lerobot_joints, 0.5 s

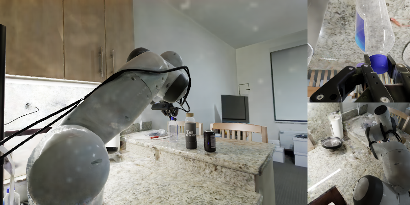R joints -13 46 60 -74 -64 125 51, 770 337 473, 55 6 -83, -8 100 2, 30. Camera -89 -318 567, 71 70 3, 70 -71 -4
{"j1.pos": -13.2, "j2.pos": 46.2, "j3.pos": 60.4, "j4.pos": -74.3, "j5.pos": -63.8, "j6.pos": 124.5, "j7.pos": 51.1, "grip.pos": 34}

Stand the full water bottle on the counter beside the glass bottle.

{"j1.pos": -13.6, "j2.pos": 44.5, "j3.pos": 58.3, "j4.pos": -77.6, "j5.pos": -66.0, "j6.pos": 125.9, "j7.pos": 56.1, "grip.pos": 0}
